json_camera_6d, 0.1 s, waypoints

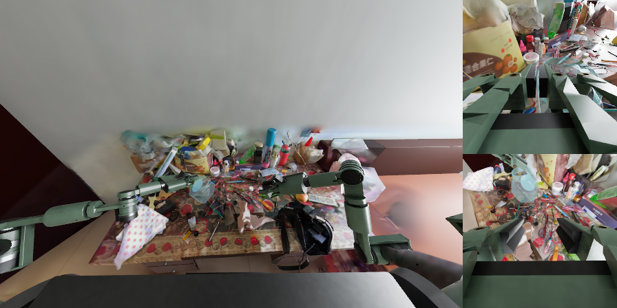R 157 165 635, -66 29 69, 49 -52 69, 48. L -212 138 765, 55 -4 83, 77 41 -49, 4. Base. Camera 732, 2 -79 -62
{"right": {"position": [0.157, 0.165, 0.635], "rotation": [-0.562, -0.801, -0.204, 0.495, -0.524, 0.694], "gripper": 0.048}, "left": {"position": [-0.212, 0.138, 0.765], "rotation": [0.323, -0.911, -0.256, 0.770, 0.410, -0.489], "gripper": 0.004}, "base": [0.000, 0.000, 0.000]}

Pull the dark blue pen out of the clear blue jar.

{"right": {"position": [0.158, 0.165, 0.636], "rotation": [-0.561, -0.801, -0.207, 0.498, -0.527, 0.689], "gripper": 0.050}, "left": {"position": [-0.212, 0.137, 0.765], "rotation": [0.322, -0.914, -0.246, 0.775, 0.404, -0.486], "gripper": 0.000}, "base": [0.000, 0.000, 0.000]}
